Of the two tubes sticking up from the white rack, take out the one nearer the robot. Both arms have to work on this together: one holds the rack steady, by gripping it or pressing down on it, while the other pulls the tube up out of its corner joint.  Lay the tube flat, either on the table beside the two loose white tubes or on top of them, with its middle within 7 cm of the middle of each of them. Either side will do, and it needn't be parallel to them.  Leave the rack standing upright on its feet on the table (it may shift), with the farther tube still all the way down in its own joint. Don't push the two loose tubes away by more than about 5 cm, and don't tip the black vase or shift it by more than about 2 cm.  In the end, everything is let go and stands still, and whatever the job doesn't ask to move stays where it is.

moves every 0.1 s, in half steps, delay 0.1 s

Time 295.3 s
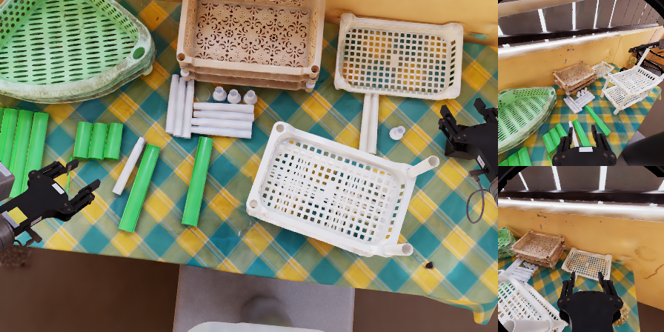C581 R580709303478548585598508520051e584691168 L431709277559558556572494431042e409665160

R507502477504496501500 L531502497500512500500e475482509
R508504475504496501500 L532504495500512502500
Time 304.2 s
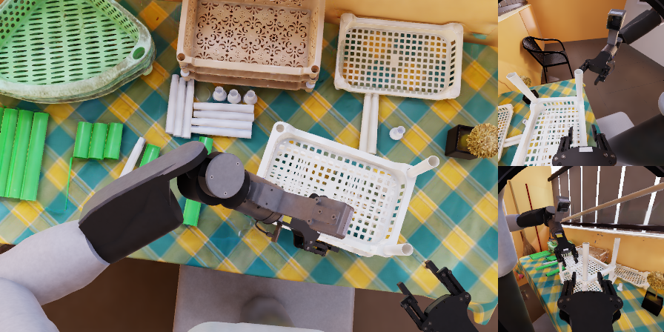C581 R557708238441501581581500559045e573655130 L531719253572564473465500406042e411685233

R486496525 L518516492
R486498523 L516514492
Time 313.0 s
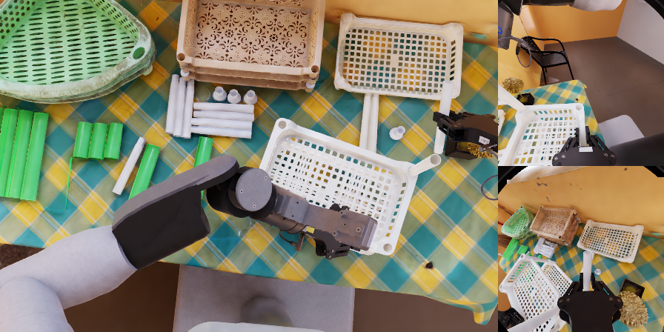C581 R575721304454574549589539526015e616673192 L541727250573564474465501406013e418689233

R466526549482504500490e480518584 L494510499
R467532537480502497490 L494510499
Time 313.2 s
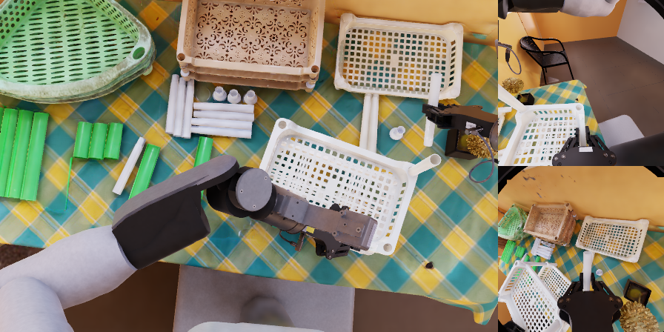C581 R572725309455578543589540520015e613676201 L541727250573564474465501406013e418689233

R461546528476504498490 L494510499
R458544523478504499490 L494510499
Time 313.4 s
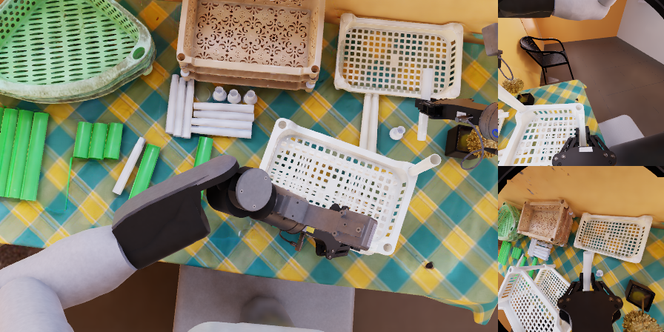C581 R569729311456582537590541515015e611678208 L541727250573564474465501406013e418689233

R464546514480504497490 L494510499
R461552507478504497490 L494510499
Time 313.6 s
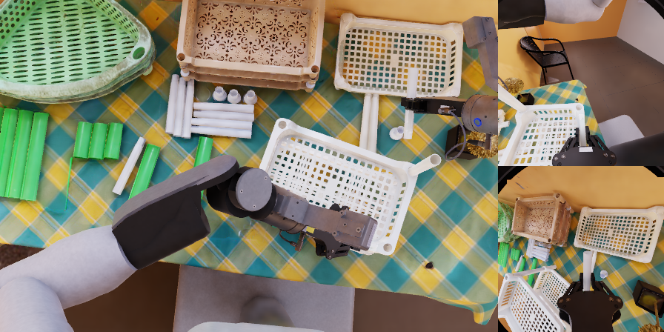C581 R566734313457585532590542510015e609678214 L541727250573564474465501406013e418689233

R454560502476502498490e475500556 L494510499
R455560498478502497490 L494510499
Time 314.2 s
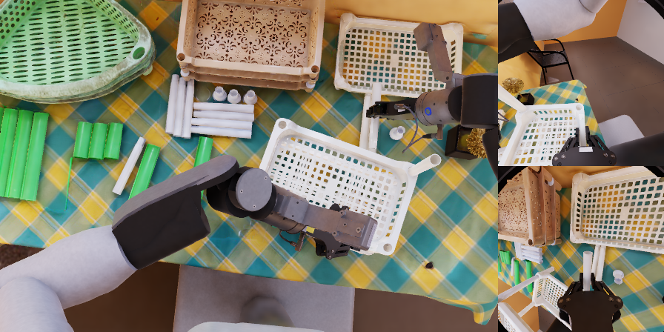C581 R554752311460591513591541496015e601680227 L541727250573564474465501406013e418689233

R478538499488502497490 L494510499
R470542495488500499490 L494510499
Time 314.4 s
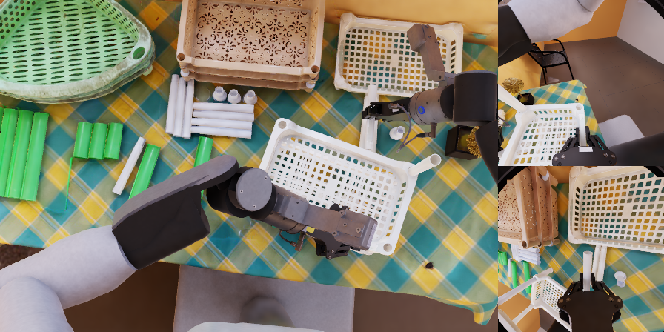C581 R553756311461591510591540494015e599679229 L541727250573564474465501406013e418689233

R472532497490500500490e486488534 L494510499
R482526500492500498490e495480532 L494510499
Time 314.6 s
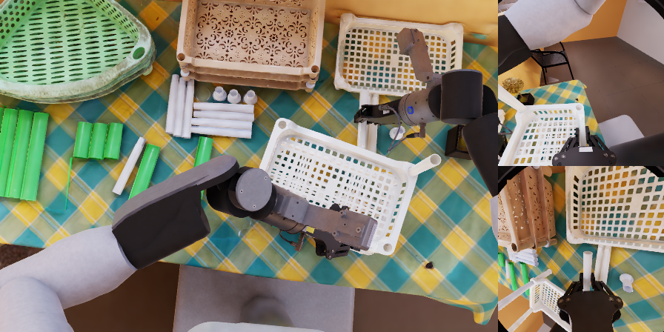C581 R549760310460592506591540491015e597680232 L541727250573564474465501406013e418689233

R493514503 L494510499
R495512505 L494510499
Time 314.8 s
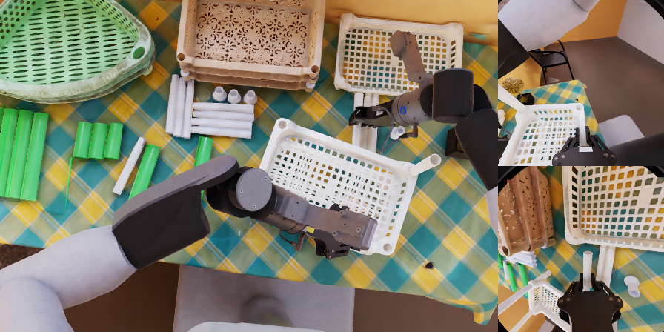C581 R548763310461592504592539490015e596678234 L541727250573564474465501406013e418689233

R489514502 L494510499
R492514500e505484515 L494510499
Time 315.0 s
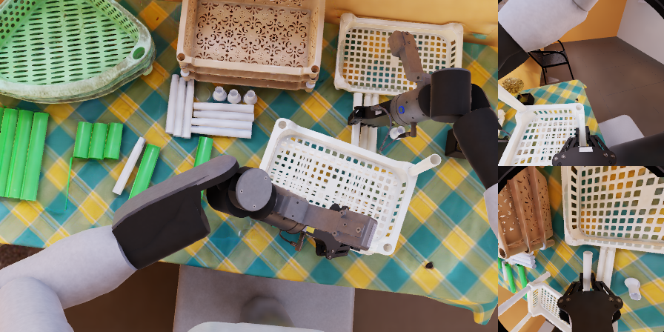C581 R548764310461592504592539490015e596678235 L541727250573564474465501406013e418689233

R492512500e506480518 L494510499
R503512503 L494510499
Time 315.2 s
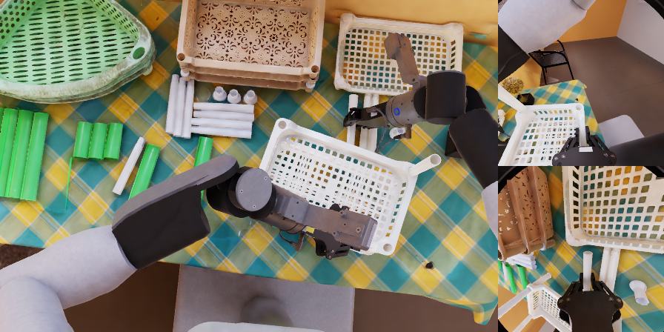C581 R546766310460592504591540490015e596677236 L541727250573563474465501406013e418689233

R501510504 L496510499
R497510503 L496510499
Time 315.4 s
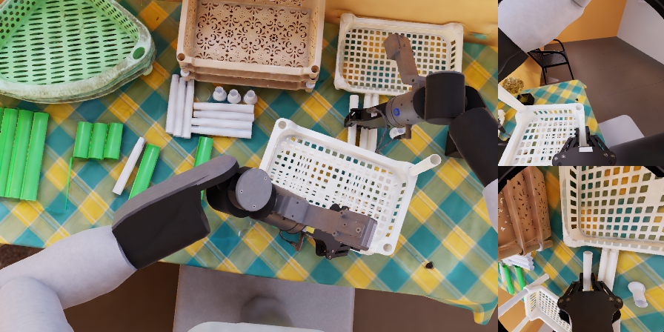C581 R547767310461592504591539490015e596676237 L541727250573563474465501406013e418689233

R495506503 L494510499
Re502490509 L494510499
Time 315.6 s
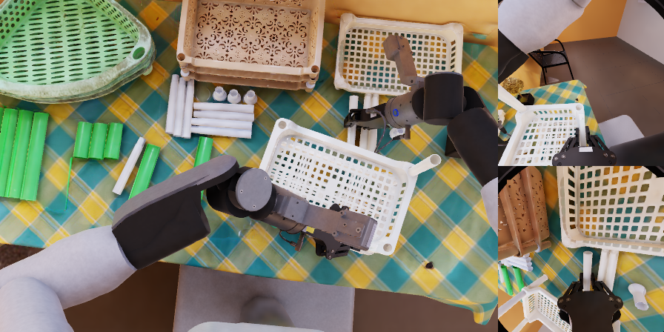C581 R546768310461592504592539490015e596676237 L541727250573563474465501406013e418689233

Re504490507 L496510499
R503496503 L496510499
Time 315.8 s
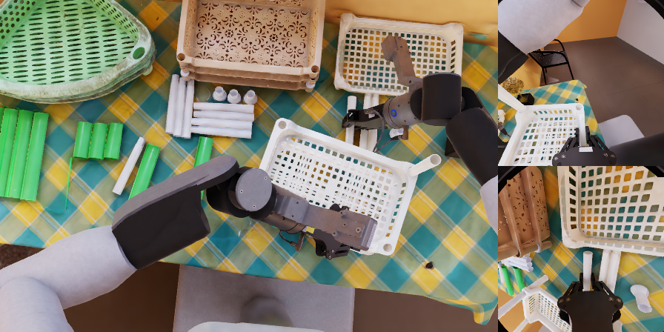C581 R546768310461592504591539490015e596676238 L541727250573563474465501406013e418689233

R501496502 L494510499
L494510499
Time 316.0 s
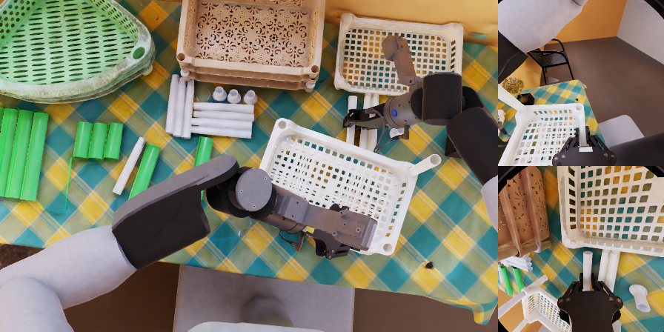C581 R546768310461592504592539491015e596675238 L541727250573563474465501406013e418689233

L496510499
L496510499
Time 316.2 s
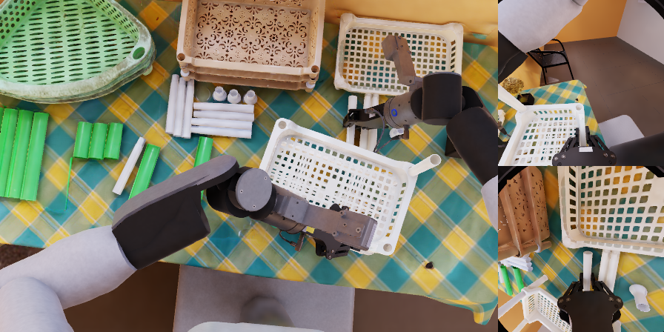C581 R546768310461592504592539491015e596675238 L541727250573563474465501406013e418689233

L494510499
L494510499
L496510499
L496510499
L494510499
R500502500 L498504500497500503507
R500504500 L500498498
R500504500500500500514 L500496498500500502529
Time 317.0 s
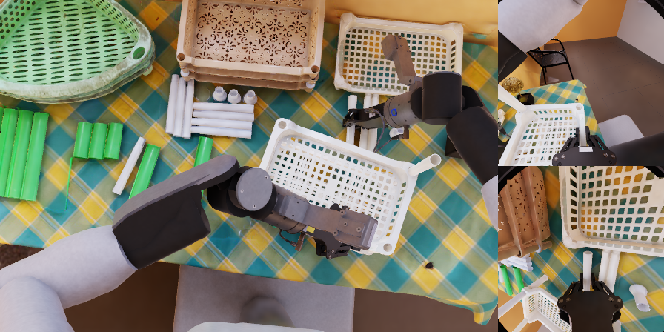C581 R546768310461592504592539491015e596675238 L541727250572564473465501406013e419689233

R500502502500500500510 L500494498500500500529
R498502501500500500508e506486510 L491486504500500500521
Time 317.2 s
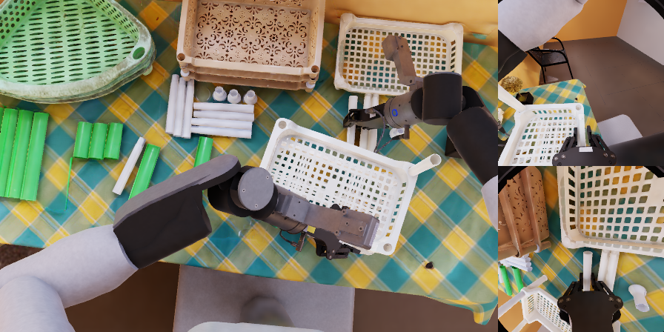C581 R546768310461592504592539491020e596675238 L541727249572564473465500406029e419689233

Re507484512 L482480508
R506502499 L479476511
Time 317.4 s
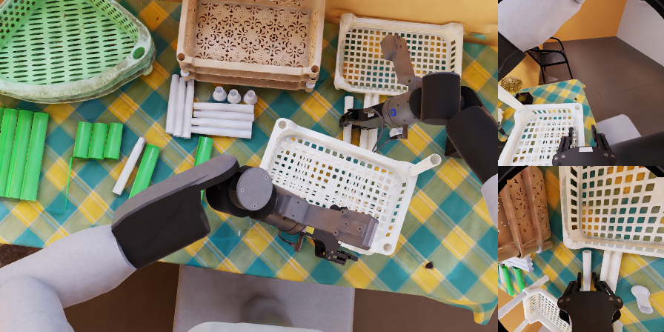C581 R546768310461592504591539491024e596674239 L539726249572564473465499406041e418689233

L483480510
R500492498 L488484509
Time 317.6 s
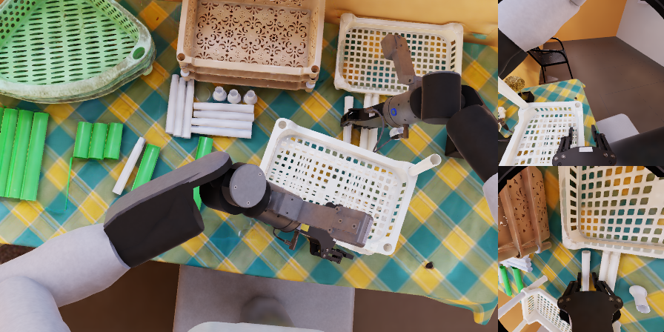C581 R546768311462592504592539491024e597673240 L537724250572564473465499406041e416688233

R500484498 L490486508
R502478500 L492488506
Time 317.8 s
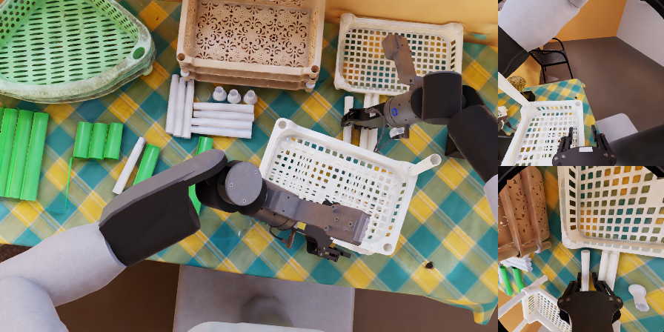C581 R546767310462592504592539491024e597673239 L536723251572564473465499406041e415687233

R501478504e517476508 L492488506
R501480504e516474510 L493490504
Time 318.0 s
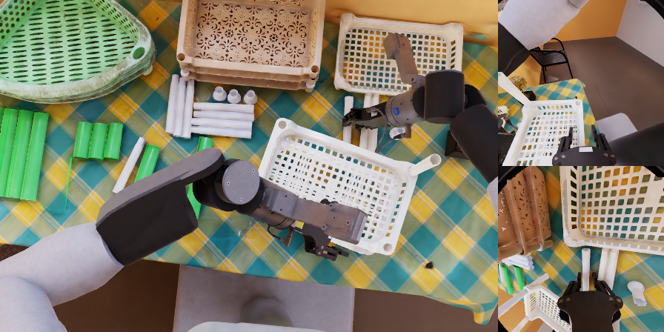C581 R546766310461592504592539491024e598672239 L535722251572564473465499406041e415687233

R505482505 L495490505
R503484503 L495490505
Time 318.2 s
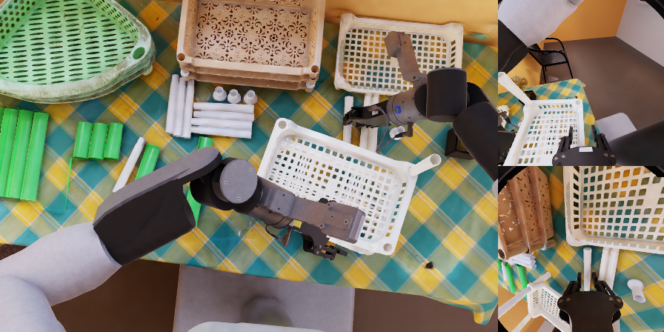C581 R547764310461592504592539491024e599670240 L535722251572564473465500406041e414687233

R501486502 L495490505
R501486502 L495492505
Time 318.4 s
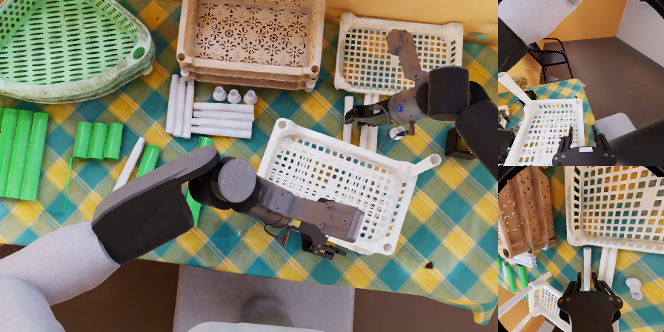C581 R547762310462592504592539491024e600669240 L534721252572564473465499406041e414686233

R501486502 L497492503
R500488502e510478509 L497492503
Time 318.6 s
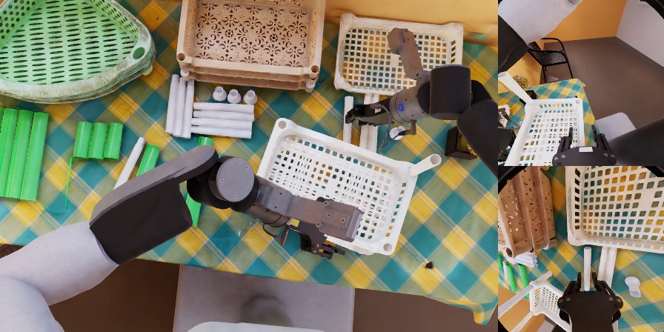C581 R547761311462592504592539491024e601669240 L534721252572564473465499406041e413686233

R500490502e510476511 L497492503
R503490503 L497492503
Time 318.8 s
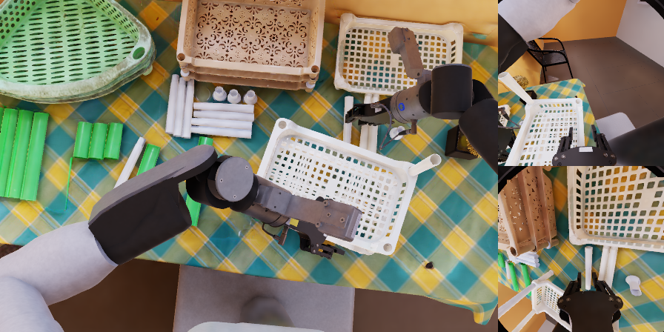C581 R547760311461592504592539491024e601668240 L533720252572564473465499406041e413686233

R501490502 L497492503
R502490500 L497492503
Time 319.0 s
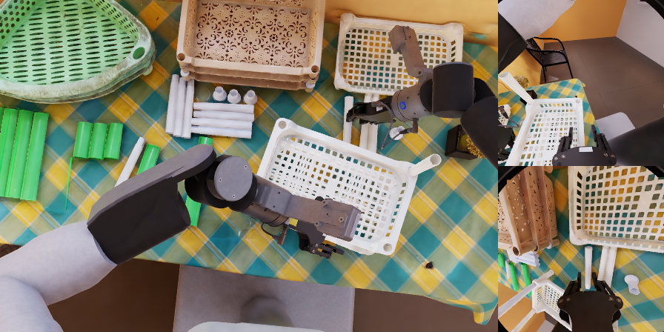C581 R548759311461592504592539491024e602666241 L533720252572564473465499406041e413686233

R502490500 L497492503
R502490500 L497492503
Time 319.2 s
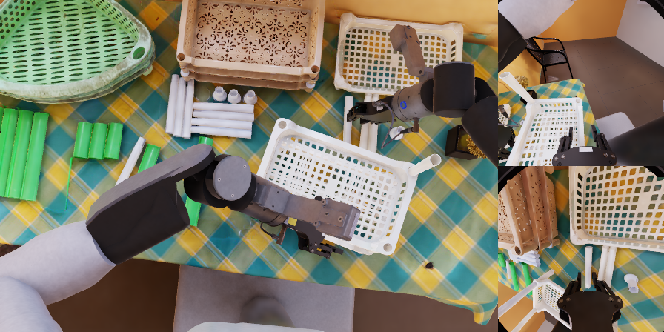C581 R548759311462592504592539491024e602666241 L533720252572564473465499406041e413686233

R500490500 L497492503
R500488502e508478508 L497492503
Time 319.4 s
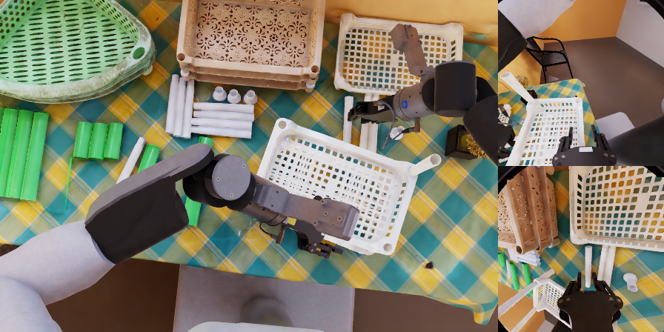C581 R548758311462592504592539491024e603665241 L532720252572564473465499406041e412685233

R500490502e508476510 L497492503
R503494503 L499494504e494492509
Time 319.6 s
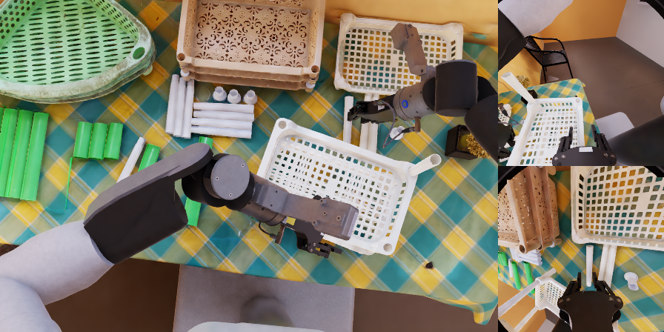C581 R548757311461592504592539491024e603664241 L532719252572564473465499406041e412685233

L499496504e494492509
hold
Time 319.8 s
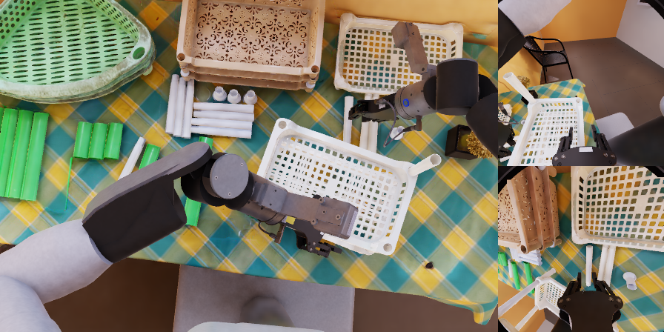C581 R548756311462592504592539491024e604663242 L532719253572564473465499406041e412685234

hold
hold
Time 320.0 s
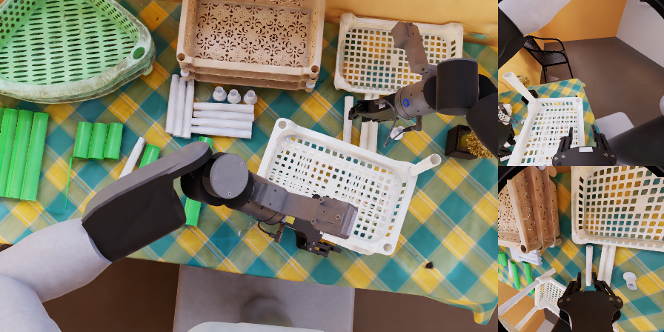C581 R548756311462592504592539491024e604663242 L532719253572564473465499406041e411684234

hold
hold
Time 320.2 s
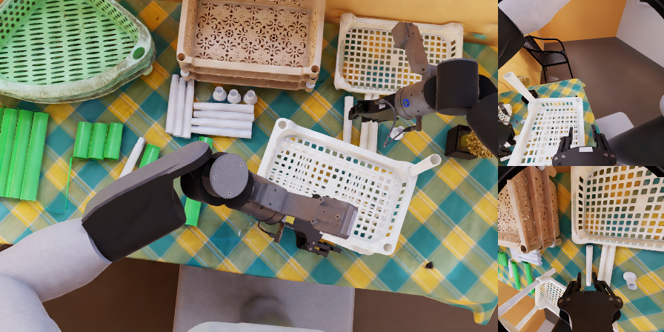C581 R548756311461592504592539491024e604663242 L532719253572564473465500406041e411684234

hold
hold
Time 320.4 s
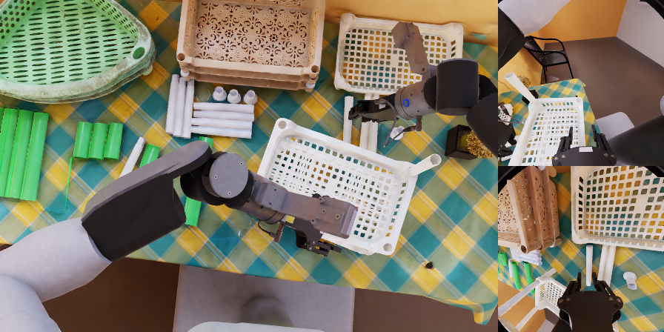C581 R548756311461592504592539491024e604663242 L532719253572564473465500406041e411684234

hold
hold
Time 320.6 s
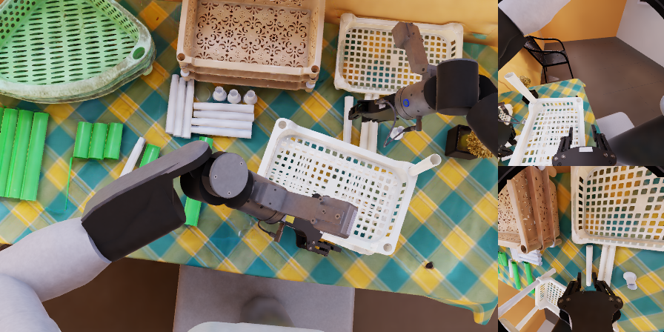C581 R548756311461592504592539491024e604663242 L532719253572564473465500406041e411684234

hold
hold
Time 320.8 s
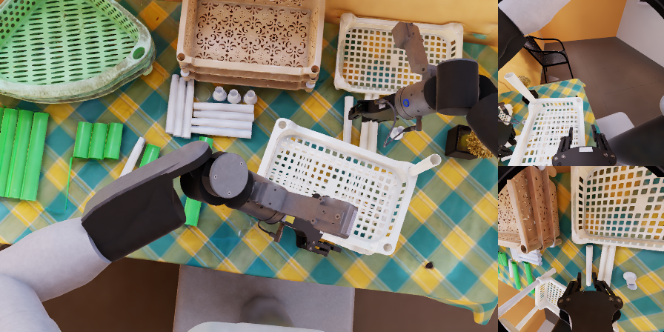C581 R548756311461592504592539491024e604663242 L532719253572564473465500406041e411684234

hold
hold
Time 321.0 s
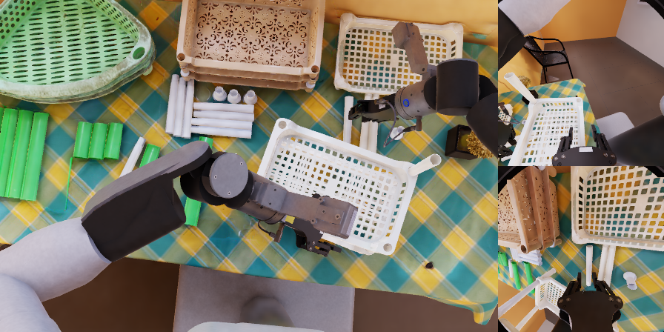C581 R548756311461592504592539491024e604663242 L532719253572564473465500406041e411684234

hold
hold
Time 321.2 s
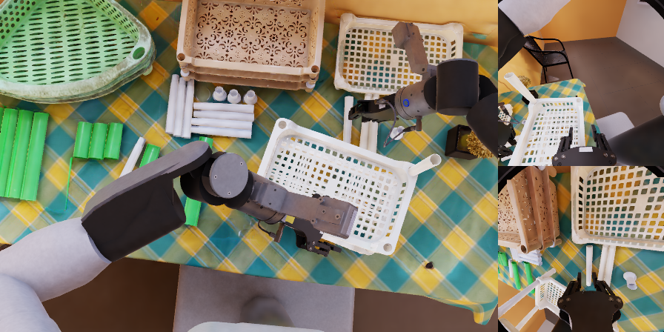C581 R548756311461592504592539491024e604663242 L532719253572564473465500406041e411684234

hold
hold
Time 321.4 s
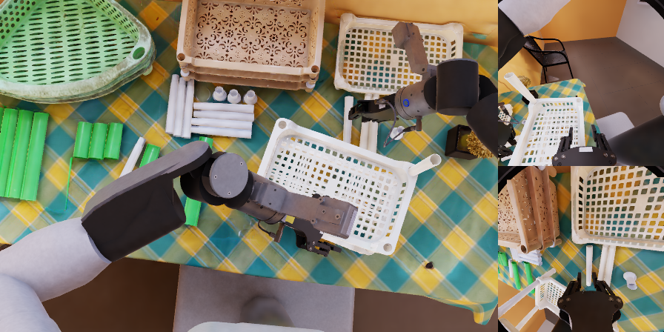C581 R548756311461592504592539491024e604663242 L532719253572564473465500406041e411684234

done
